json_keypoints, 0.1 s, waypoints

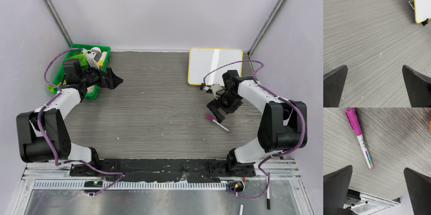R 244 -306 69, 10 2 -100, 63 -78 4, 88. L 384 236 182, 72 -62 -32, -53 -78 32, 89. Camera -155 20 836, 50 -1 -87, 0 -100 1
{"right": {"points": [232.1, -308.3, 188.4, 209.5, -264.0, 66.6, 277.6, -347.8, 71.4]}, "left": {"points": [297.6, 310.6, 220.4, 354.7, 193.9, 198.7, 412.5, 279.0, 164.3]}}

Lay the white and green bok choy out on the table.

{"right": {"points": [274.4, -339.2, 230.3, 300.9, -283.0, 114.0, 325.6, -389.2, 119.6]}, "left": {"points": [370.0, 374.0, 239.8, 443.6, 269.2, 208.3, 492.2, 365.5, 191.2]}}
